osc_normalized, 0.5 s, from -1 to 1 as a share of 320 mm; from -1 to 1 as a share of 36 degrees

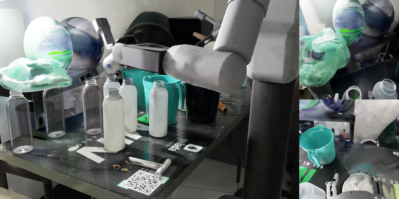R 466 -310 241, 78 25 -58, 30 -95 0, 70. L 536 273 211, 85 -25 -46, -28 -96 0, 70. Camera -247 1034 451, 55 -78 -29, -82 -58 0

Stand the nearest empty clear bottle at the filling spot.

[0.000, 0.000, 0.000, 0.000, 0.000, 0.000, -1.00, 0.021, -0.008, -0.020, 0.000, 0.000, 0.000, -1.00]
